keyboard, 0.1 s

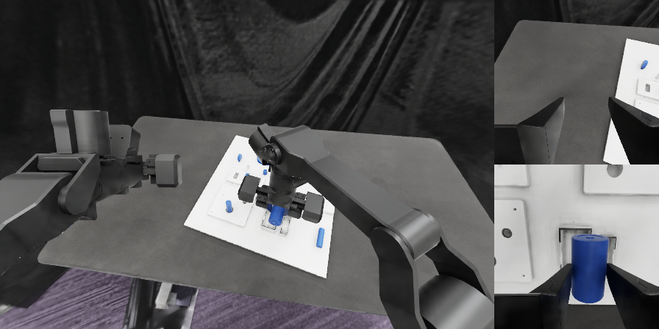R 71 485 248, 1 100 5, 94 1 -33, 29. L -224 362 301, 2 66 75, 100 0 -2, 43. Camera 555, -1 77 64, 100 1 0

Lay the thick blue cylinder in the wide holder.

R> a1 f4 w1 x29
